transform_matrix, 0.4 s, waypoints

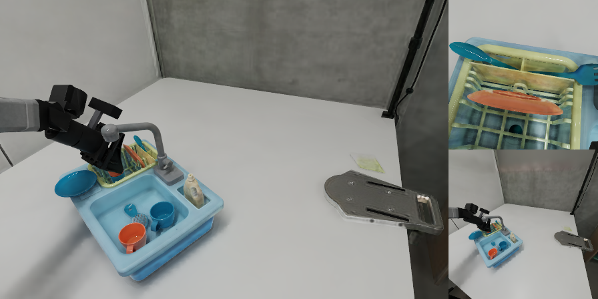R 585 141 115, 64 -15 -76, -23 -97 0, 38. Camera 192 -371 565, 74 35 -58, 40 -92 -4
matrix: 0.738 -0.227 0.636 0.585 -0.171 -0.974 -0.149 0.141 0.653 0.001 -0.757 0.115; gripper: 0.038

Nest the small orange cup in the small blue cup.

matrix: 0.737 -0.226 0.637 0.585 -0.171 -0.974 -0.148 0.141 0.654 0.000 -0.756 0.115; gripper: 0.055
